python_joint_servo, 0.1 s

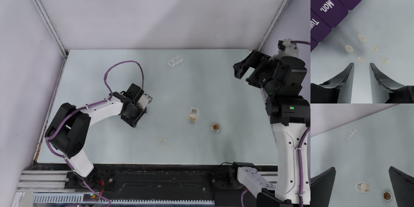R joints -3 57 78 -40 -6 21, 303 -293 382, 95 5 -32, -8 -92 -37, 85. L joints -33 97 57 -34 1 5, 263 137 30, 22 -17 -96, -61 -79 0, 24. Camera -177 14 963, 51 2 -86, 1 -100 -1
right.servo_j([-0.055, 0.998, 1.369, -0.702, -0.111, 0.367])
right.gripper.move(0.085)
left.servo_j([-0.569, 1.690, 0.989, -0.593, 0.013, 0.089])
left.gripper.move(0.024)

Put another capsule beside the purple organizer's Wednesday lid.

left.servo_j([-0.702, 1.671, 1.091, -0.713, -0.059, -0.147])
